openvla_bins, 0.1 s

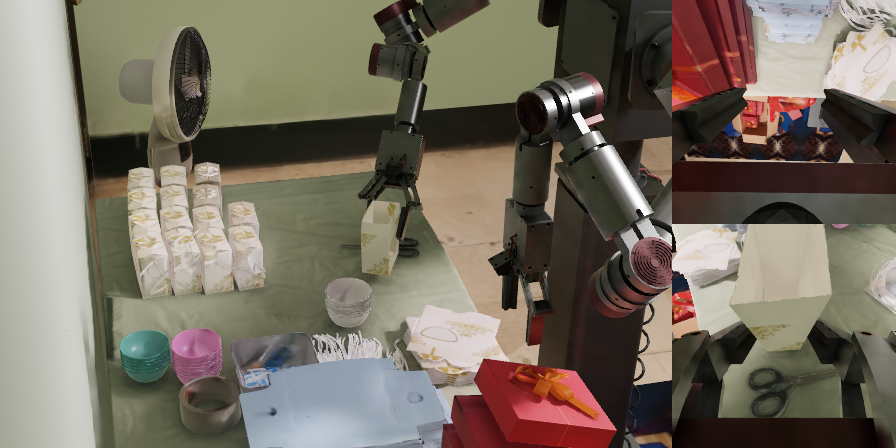R 92 16 2138, -21 95 -24, -95 -15 26, 52. L 276 155 1663, 2 87 48, -24 -47 85, 83. Camera 1149, 0 -87 -49

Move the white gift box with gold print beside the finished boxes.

128 128 128 128 128 128 150 128 128 128 128 128 128 255
